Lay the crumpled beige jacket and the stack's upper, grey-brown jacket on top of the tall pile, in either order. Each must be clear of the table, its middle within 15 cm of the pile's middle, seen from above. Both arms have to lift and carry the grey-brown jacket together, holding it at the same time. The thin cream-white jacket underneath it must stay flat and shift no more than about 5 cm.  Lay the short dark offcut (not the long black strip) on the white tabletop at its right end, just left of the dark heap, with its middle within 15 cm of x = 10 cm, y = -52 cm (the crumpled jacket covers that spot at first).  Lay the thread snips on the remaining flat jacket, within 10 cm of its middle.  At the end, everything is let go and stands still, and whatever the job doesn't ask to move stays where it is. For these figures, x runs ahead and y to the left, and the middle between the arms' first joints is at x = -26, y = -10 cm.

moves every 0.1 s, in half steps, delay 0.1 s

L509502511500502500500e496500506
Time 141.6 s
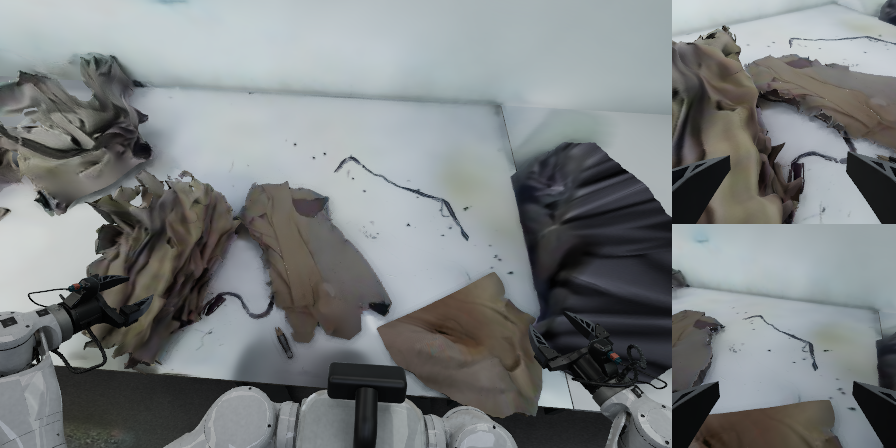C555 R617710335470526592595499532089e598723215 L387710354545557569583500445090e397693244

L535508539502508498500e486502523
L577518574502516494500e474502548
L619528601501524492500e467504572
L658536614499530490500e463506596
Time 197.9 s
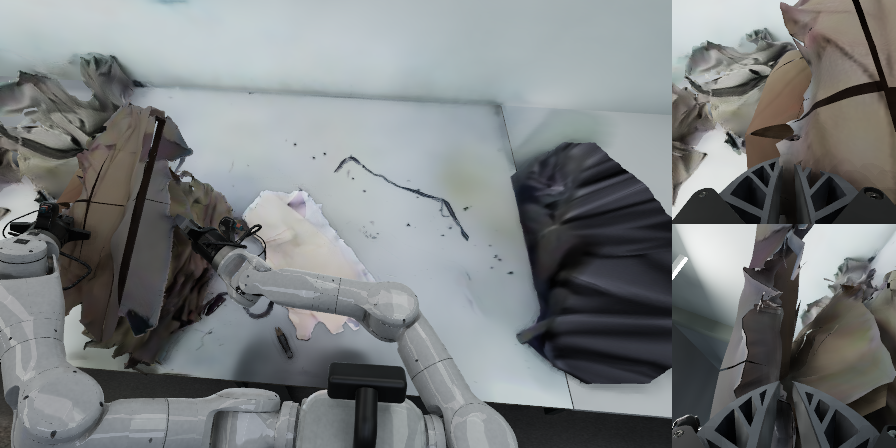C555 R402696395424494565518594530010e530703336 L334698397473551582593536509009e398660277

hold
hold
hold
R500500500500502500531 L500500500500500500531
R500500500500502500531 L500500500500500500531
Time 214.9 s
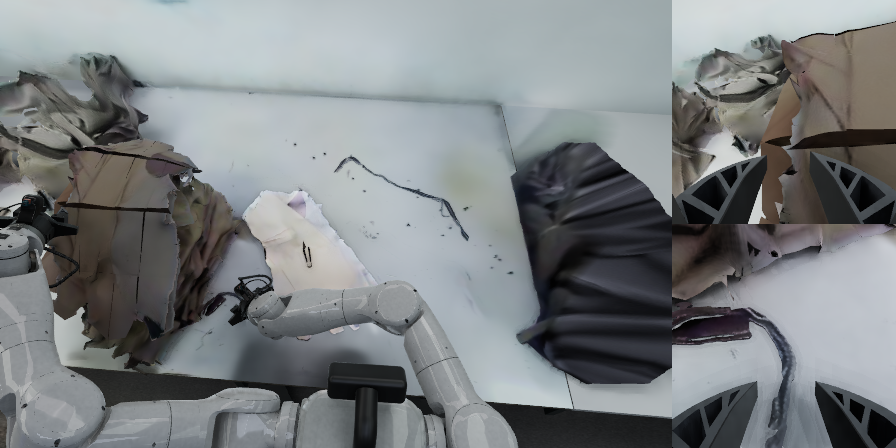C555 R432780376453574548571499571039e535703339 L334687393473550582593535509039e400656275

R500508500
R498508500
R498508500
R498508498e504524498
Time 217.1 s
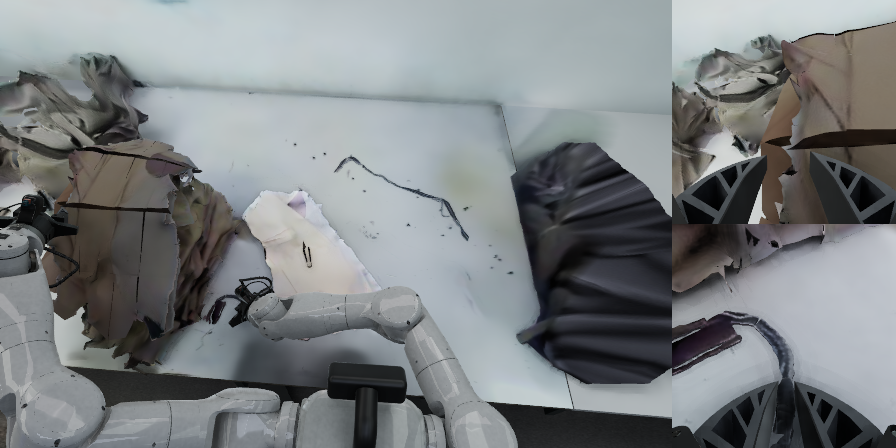C555 R431782376453574548571500570012e538710339 L334687393473550582593535509039e400656275

R528462524498508500490e523476512
R555420546498516500490e545446521
R576378560500520502490e564420525
R588342554502520504490e581400520
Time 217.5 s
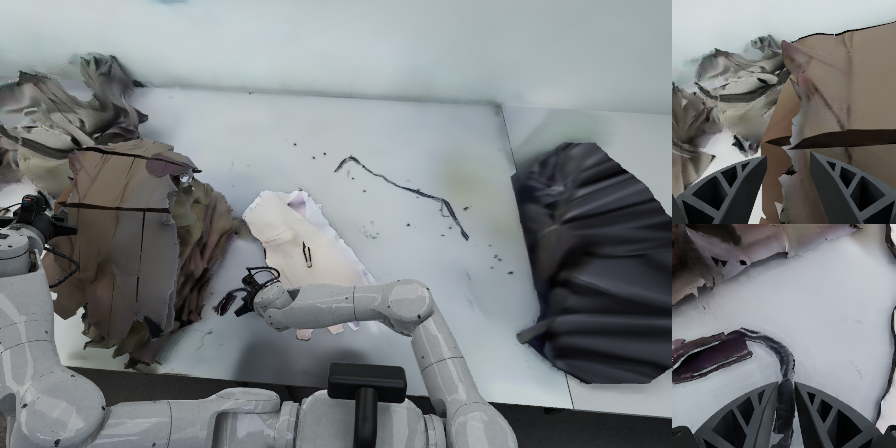C555 R440772381457576549576501565012e544703341 L334687393473550582593535509039e400656275

R595316539504518504490e592384507
R597300513504516504490e595378491
R595302489508512505490e594382475
R587318468510508505490e587394462
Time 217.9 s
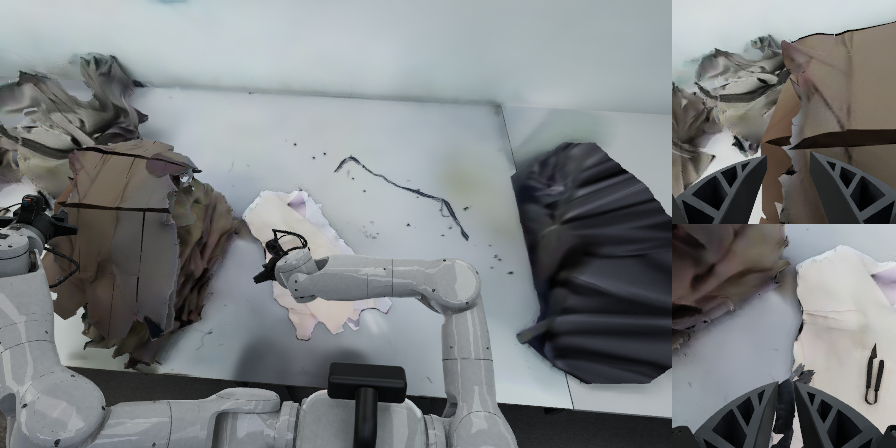C555 R460736386463575555584503554012e561682341 L334687393473550582593535509039e400656275

R575348455510506501490e573412457
R557386458510502501490e555434462
R532432470508500501490e534462474
R515472489e513486489
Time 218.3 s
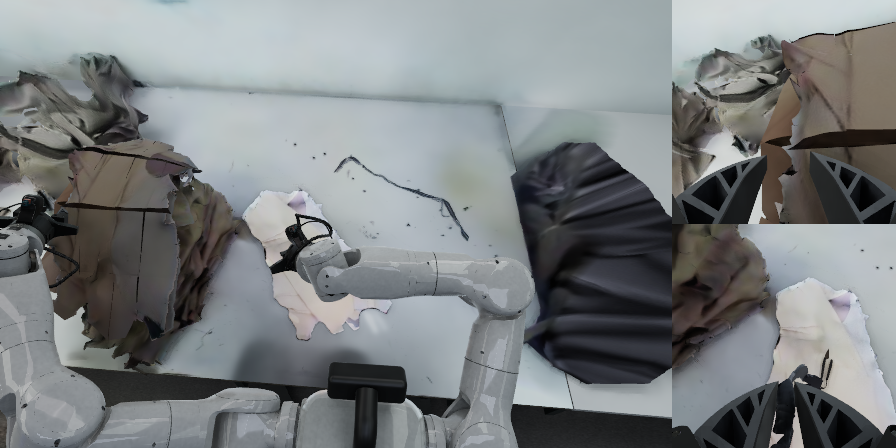C555 R474709378464571560586501550012e574665334 L334687393473550582593535509039e400656275

R502492496
hold
hold
hold
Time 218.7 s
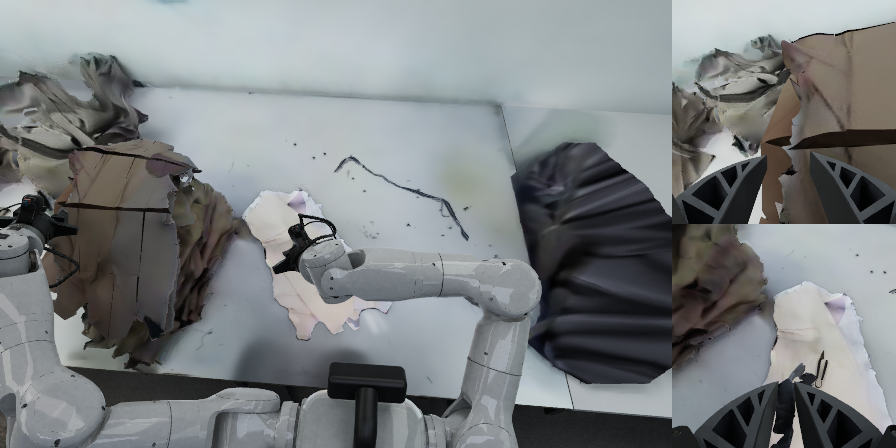C555 R475707378464571561586500550012e576664333 L334687393473550582593535509039e400656275

hold
hold
hold
hold
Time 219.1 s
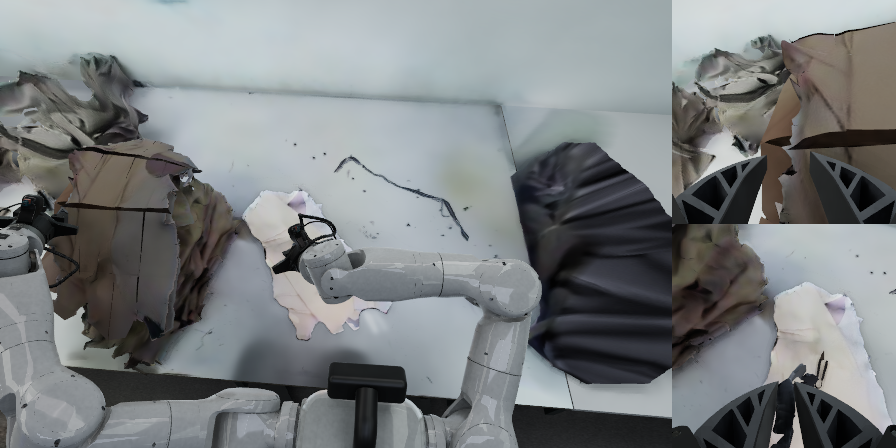C555 R475707378464570561586500550012e576664333 L334687393473550582593535509039e400656275

R511504509500502500490e504500498
R544510535502512498490e522502496
R589522569504526498490e543504489
R640534592504540498490e566506481
R687548602504550498490e584510470
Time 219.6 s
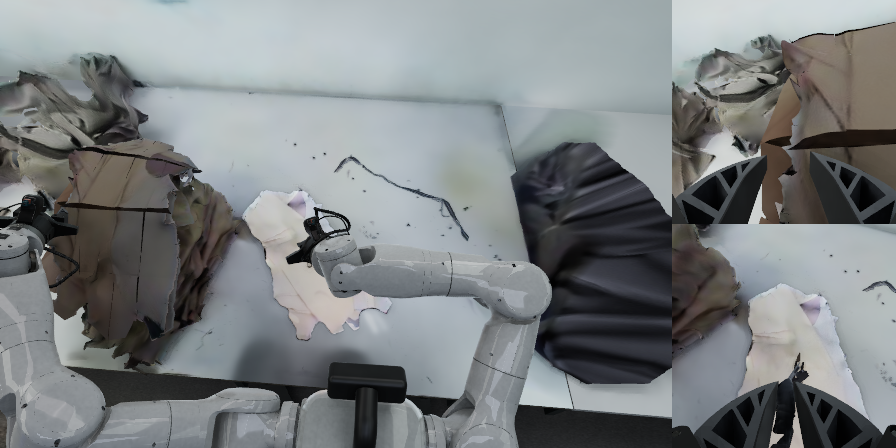C555 R487710387473569567592499539012e583664331 L334687393473550582593535509039e400656275

R727562599504558496490e597514459
R759576579502562496490e604522447
R779592548498566500490e609530436
R784606510496566502490e608538424
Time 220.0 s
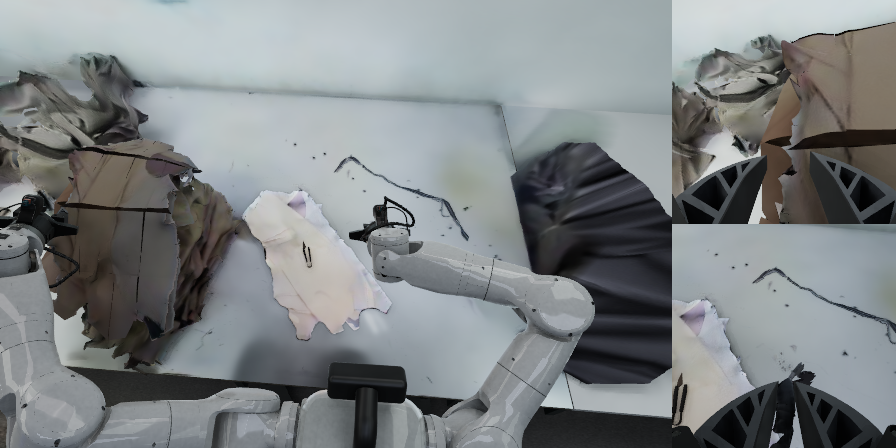C555 R534722405503567574600497498012e602668322 L334687393473550582593535509039e400656275

R777620470492564501490e600546415
R754634430490562505490e591554408
R720640402489558509490e579558405
R677640380487552511490e563560408
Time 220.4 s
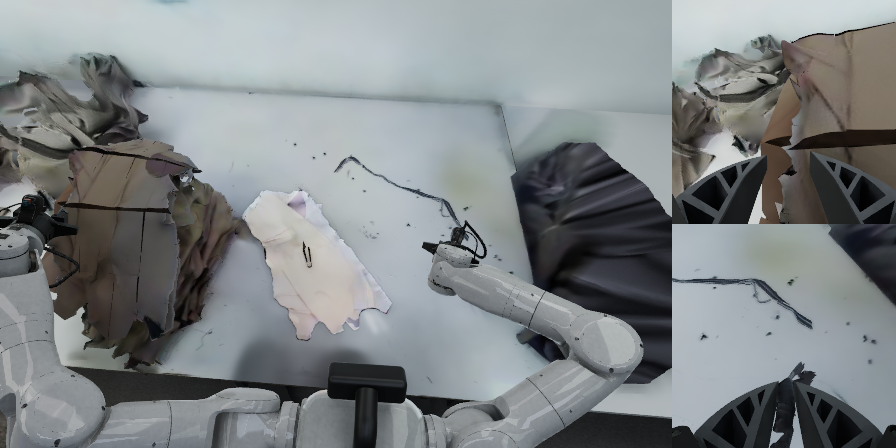C555 R588746398533570563589499454012e621677305 L334687393473550582593535509039e400656275

R635632373485546511490e548560413
R595618377485540511490e536556424
R562598392489532511490e525546436
R536576414491522509490e516534449
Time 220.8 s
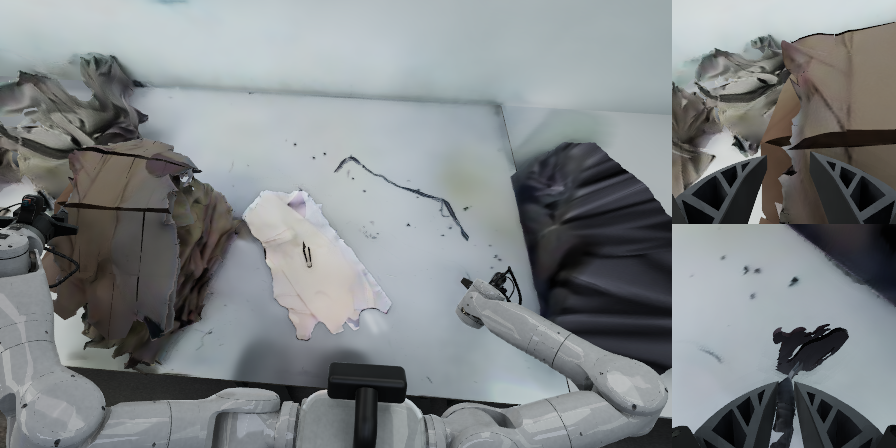C555 R614771374545578544571500429011e630688289 L334687393473550582593535509039e400656275

R518548445493512508490e508522469
R505516480e503508486
R500504498
hold
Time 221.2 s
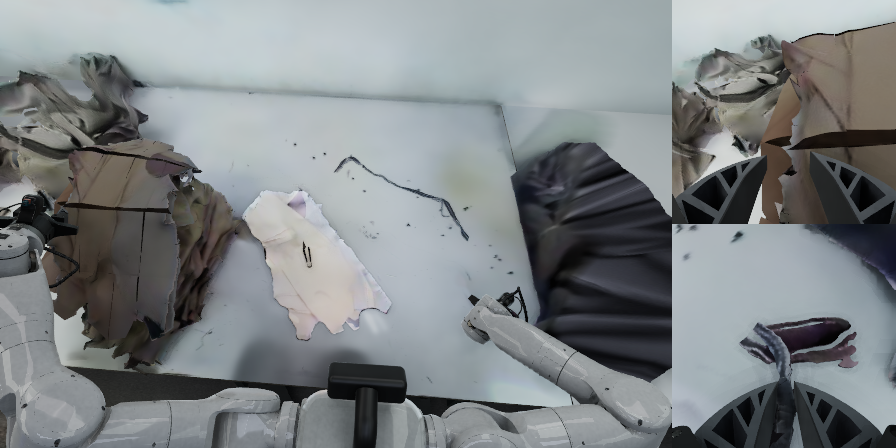C555 R618779365545581538565500424011e632692283 L334687393473550582593535509039e400656275

hold
hold
R500500500500500500534
R500500500500500500534
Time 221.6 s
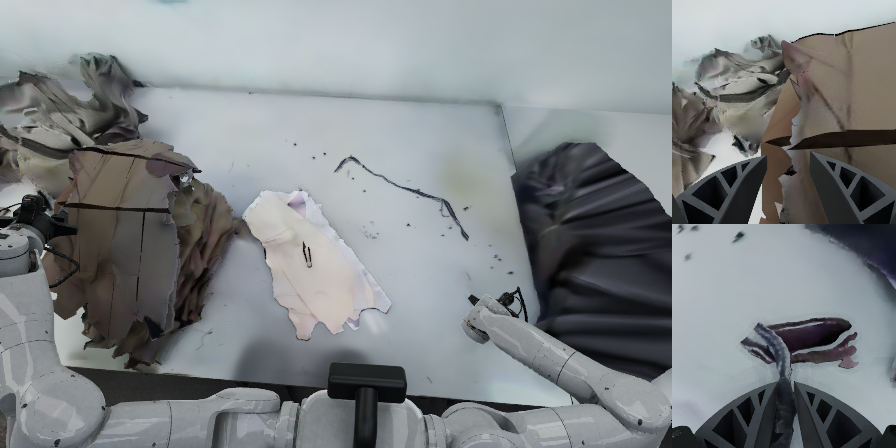C555 R618779365545581538565500424015e632692283 L334687393473550582593535509039e400656275

R500500498500500500526
R500498500500500500507
R500486500
R500474500
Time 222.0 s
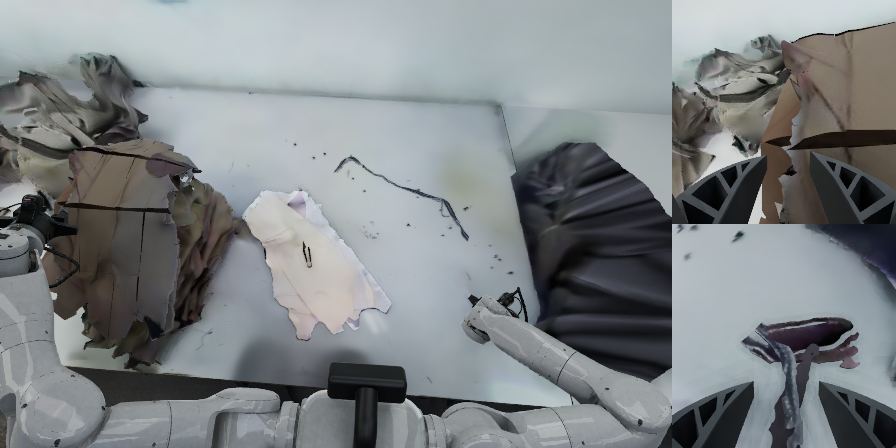C555 R618778365545581538565500424044e632692283 L334687393473550582593535509039e400656275

R498470500
R498470502
R500470502
R500468502
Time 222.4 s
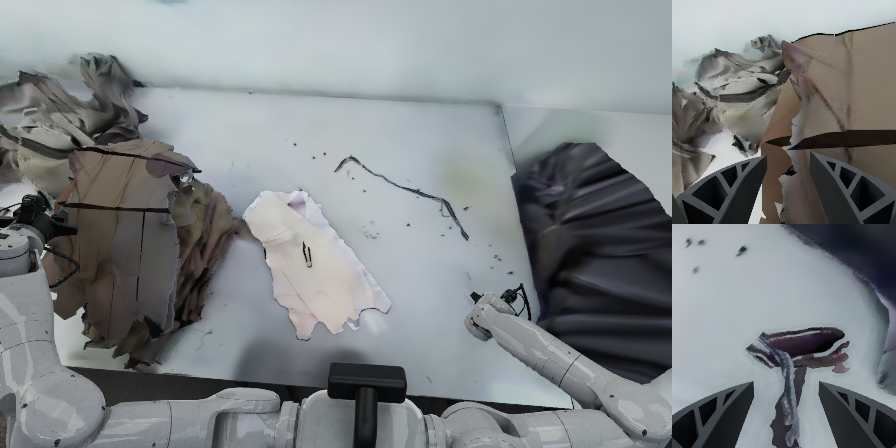C555 R618773365545581538565500424044e633693280 L334687393473550582593535509039e400656275

R500468500
R500468500
R498480500e500492496
R498492502e500490502
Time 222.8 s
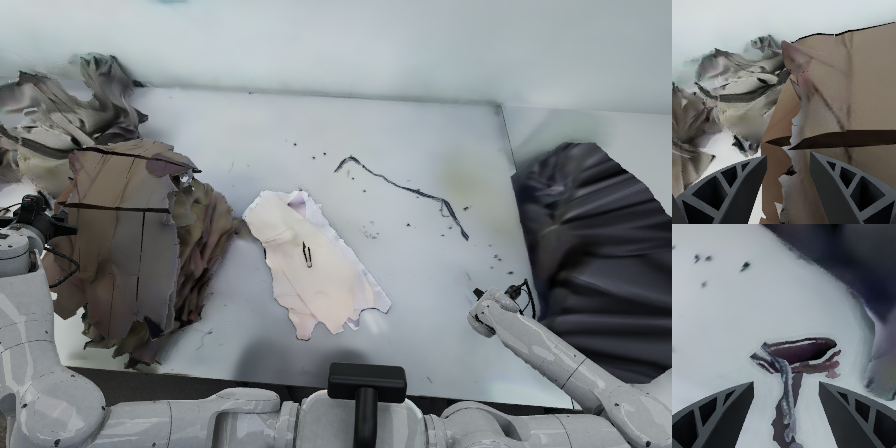C555 R618767365545581538565500424044e633694278 L334687393473550582593535509039e400656275

hold
hold
hold
hold
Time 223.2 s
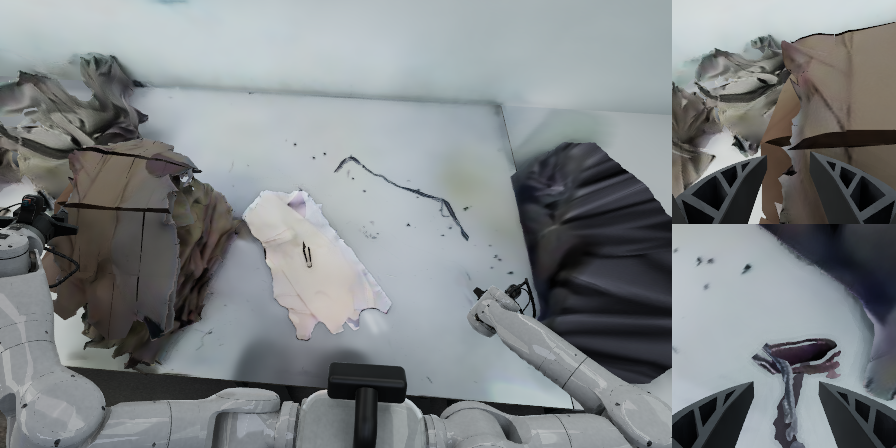C555 R618766365545581538565500424044e633693278 L334687393473550582593535509039e400656275

hold
hold
hold
hold
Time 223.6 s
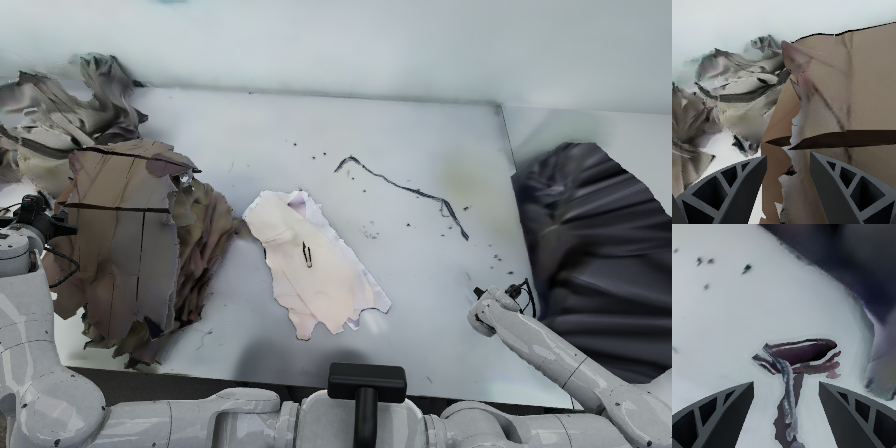C555 R618766365545581538565500424044e633693278 L334687393473550582593535509039e400656275

hold
hold
hold
hold
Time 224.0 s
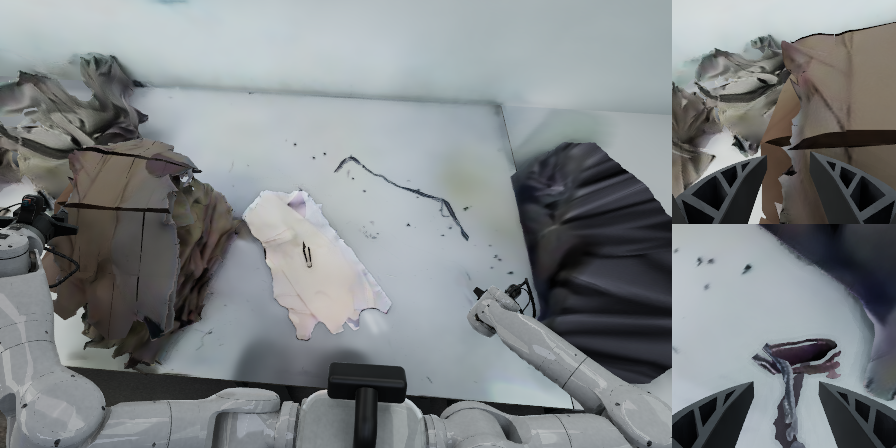C555 R618766365545581538565500424044e633693278 L334687393473550582593535509039e400656275

hold
hold
hold
hold
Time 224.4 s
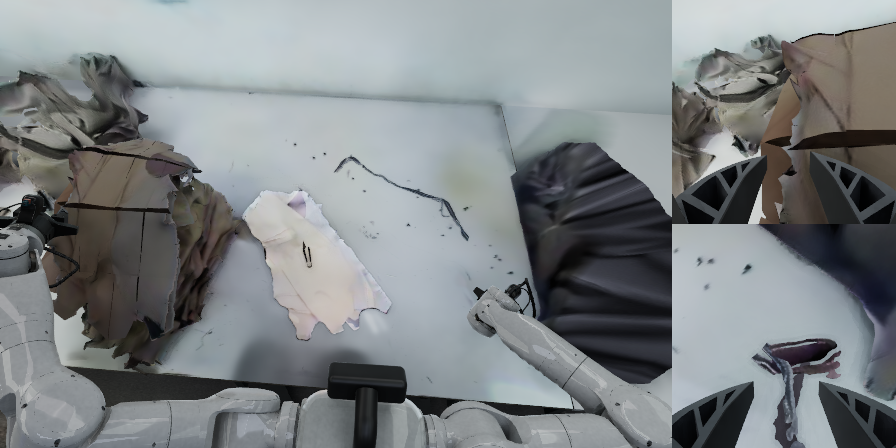C555 R618766365545581538565500424044e633693278 L334687393473550582593535509039e400656275

done
